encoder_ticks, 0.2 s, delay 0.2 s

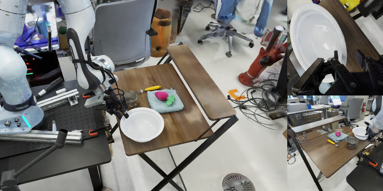R joints 31 28 -30 -143 -132 160 87, 437 -70 65, 44 -42 -79, -61 50 -61, 42. Camera 326 -897 984, 18 71 -68, 97 -25 0
2396,2362,1702,419,549,3866,3033,42

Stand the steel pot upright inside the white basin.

2502,2240,1575,352,911,4009,2514,42
